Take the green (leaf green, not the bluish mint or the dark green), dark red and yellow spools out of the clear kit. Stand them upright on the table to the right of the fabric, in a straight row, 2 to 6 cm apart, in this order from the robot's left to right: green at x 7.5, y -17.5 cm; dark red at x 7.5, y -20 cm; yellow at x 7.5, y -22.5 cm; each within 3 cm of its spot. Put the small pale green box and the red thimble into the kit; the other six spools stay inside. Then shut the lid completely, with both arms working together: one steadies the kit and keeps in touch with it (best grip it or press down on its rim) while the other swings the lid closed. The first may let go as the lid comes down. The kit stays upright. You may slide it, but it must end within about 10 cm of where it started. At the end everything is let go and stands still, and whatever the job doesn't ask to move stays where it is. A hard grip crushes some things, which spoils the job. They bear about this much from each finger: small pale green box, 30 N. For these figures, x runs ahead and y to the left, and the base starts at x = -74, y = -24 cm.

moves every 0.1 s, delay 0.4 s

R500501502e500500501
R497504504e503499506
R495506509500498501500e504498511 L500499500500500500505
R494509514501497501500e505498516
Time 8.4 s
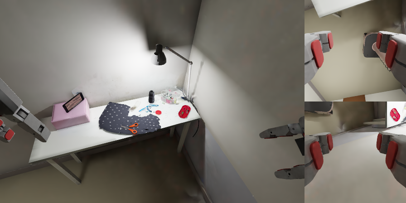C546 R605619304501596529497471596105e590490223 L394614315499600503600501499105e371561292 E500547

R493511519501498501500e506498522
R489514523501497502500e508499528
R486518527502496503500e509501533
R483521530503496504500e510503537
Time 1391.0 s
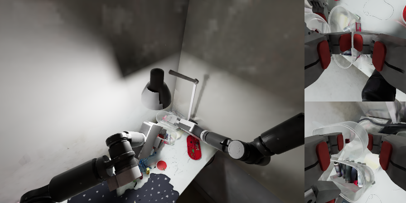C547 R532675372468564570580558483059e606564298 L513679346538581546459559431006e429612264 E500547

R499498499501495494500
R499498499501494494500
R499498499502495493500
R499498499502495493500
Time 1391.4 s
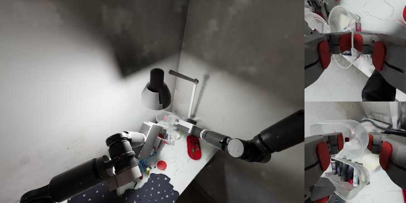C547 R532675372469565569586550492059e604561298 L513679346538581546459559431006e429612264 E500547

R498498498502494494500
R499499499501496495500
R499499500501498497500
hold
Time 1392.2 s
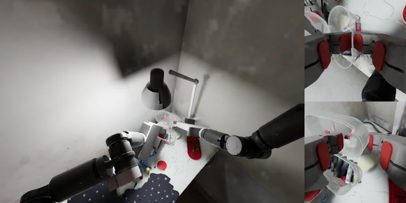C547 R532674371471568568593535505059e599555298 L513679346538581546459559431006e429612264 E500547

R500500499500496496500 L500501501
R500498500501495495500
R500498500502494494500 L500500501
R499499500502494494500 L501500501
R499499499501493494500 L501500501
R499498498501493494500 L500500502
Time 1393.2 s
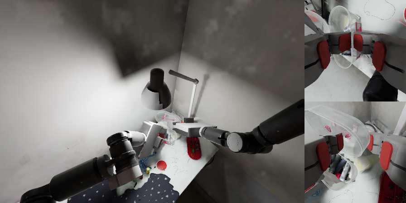C547 R532673370471569566596523518059e596551298 L514679346538581546459559430006e429612264 E500547

R501498498502493494500
R500498497502493493500
R501498497502494493500
R500498497502493494500
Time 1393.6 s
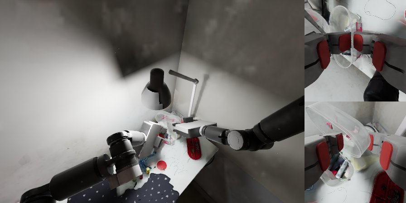C547 R532672370471570565595514528059e594548297 L514679347538581546459559431006e429612264 E500547

R501498497502493494500
R502498498502494494500
R501498497502494494500
R501497497502493493500
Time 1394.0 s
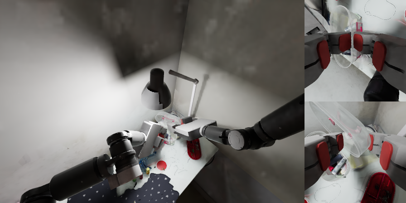C547 R532671368471571564593504537059e592545297 L514679347538581546458559431006e429612264 E500547

R501498497502493493500
R501498497502494494500
R501497496502494494500
R501497496501494494500
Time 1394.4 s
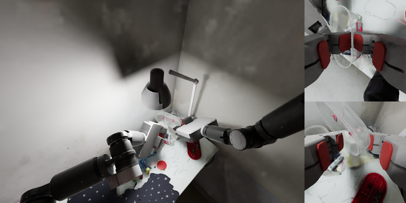C547 R532671367472572564589495546059e590543296 L514679347538581546458559431006e429612264 E500547

R501498496501495495500
R501497498501496496500
R501498497501496496500
R501498498501496497500
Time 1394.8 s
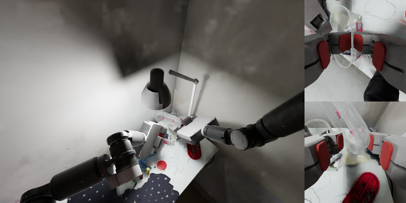C547 R533670366472573563583485554059e588540295 L514679347538581546458559431006e429612264 E500547

R500499497500497497500
R501499498500498497500
R501499498501498497500
R501498498501498498500
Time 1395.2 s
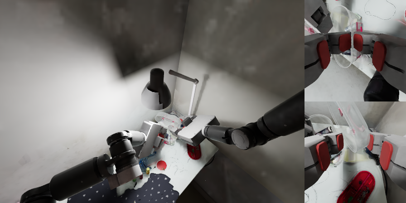C547 R532669364472573562579480559059e586537293 L514679347538581546458559431006e429612264 E500547

R500499498500497498500
R501499499500497498500
R501498499501498498500
R501499498501498497500
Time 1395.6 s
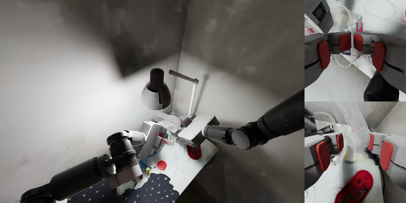C547 R532668363473574562576477561059e585536293 L514679347538581546458559431006e429612264 E500547

R501499498500498497500
hold
R501499499500498498500
R501499498500497498500
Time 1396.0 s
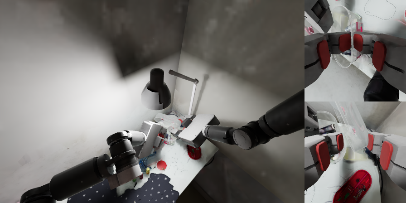C547 R532668362472574561573475563059e585535292 L514679347538581546458559431006e429612264 E500547

R501498498501498498500
hold
hold
hold
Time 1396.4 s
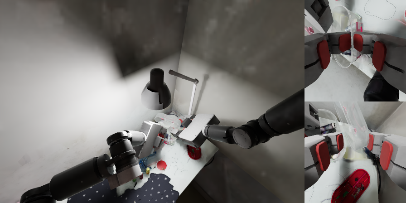C547 R532667362473575561571473565059e584534292 L514679347538581546458559431006e429612264 E500547

hold
hold
hold
hold
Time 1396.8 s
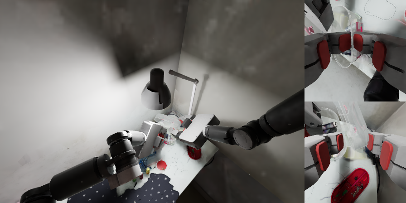C547 R533667361473575561569471566059e583533291 L514679347538581546458559431006e429612264 E500547

R500500499500498499500
R500500497501497498500
R499499497501498497500
R499499495501497497500
R498499495501496497500
R499500495501496497500
R499499496501497497500
R499499495501497497500
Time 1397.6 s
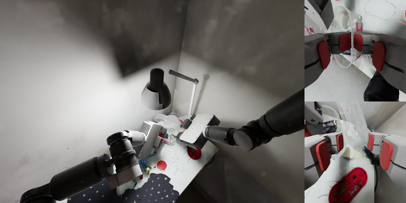C547 R533667360474575561567468568059e581532290 L514679347538581546458559431006e429612264 E500547

R498499496501496497500
R499500496501496497500
R499499495501497498500
R499499494501497498500
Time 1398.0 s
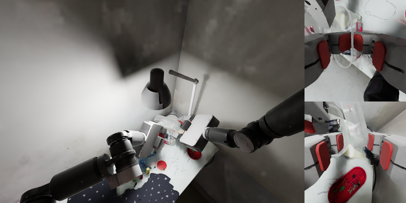C547 R532666358474575561562465570059e579531289 L514679347538581546458559431006e429612264 E500547

R498499494501498498500 L499496499
R498500494501498498500 L499491498
R498500495 L499488497
R498500497 L498488495
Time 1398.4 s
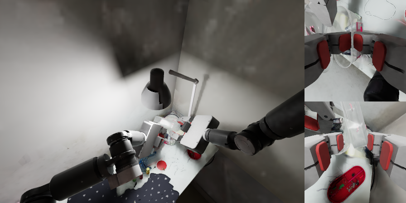C547 R532666356474575561558461572059e577530288 L514679347538581546458559431006e429612264 E500547

R498500497 L498488495
R499500498 L499493497
R499501498 L498496495
R499501498 L496495492
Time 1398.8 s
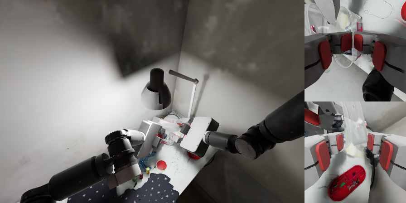C547 R531666354474575561555459573059e574530287 L512676345537581545458558430006e429612264 E500547

R499500498 L496495492
R499500498 L497496493
R500500498 L497496494
R499500498 L497496495
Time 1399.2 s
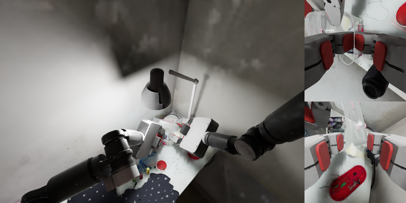C547 R530666353474575561555459573059e574529286 L511673343537581545458558430006e429612263 E500547

L498498497
R499501499 L499498496
R500501498 L498498496
R500500498 L498498496
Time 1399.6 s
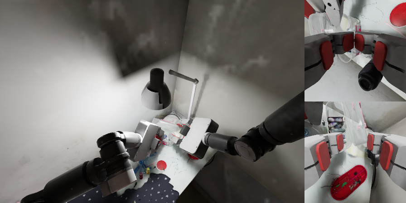C547 R530666353474575561555459573059e573529286 L510671340537581545458558430006e429614262 E500547

R499500498 L498498496
R499501498 L498498497
R499500499 L498498497
R499500499 L499498497
